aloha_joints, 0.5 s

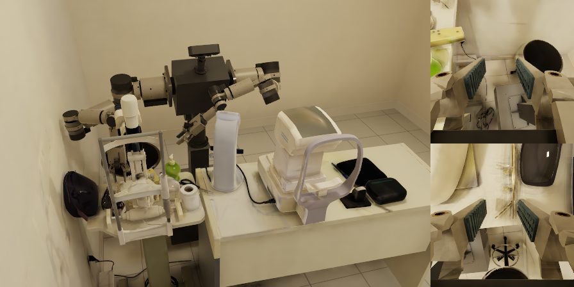R joints -162 -32 8 121 79 -91 -111, 358 -489 49, 19 -3 -98, -13 -99 1, 40. L joints -50 115 18 -76 -151 29 23, 207 -162 140, -24 -68 -70, -97 15 18, 41. Camera 1888 -385 1265, -80 20 -56, 24 97 0
[-0.873, 2.000, 0.307, -1.319, -2.634, 0.510, 0.410, 0.54, -2.832, -0.552, 0.147, 2.115, 1.386, -1.589, -1.934, 0.53]

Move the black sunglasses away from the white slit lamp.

[-0.873, 2.000, 0.307, -1.319, -2.634, 0.510, 0.410, 0.54, -2.782, -0.566, 0.187, 2.056, 1.426, -1.630, -1.977, 0.51]
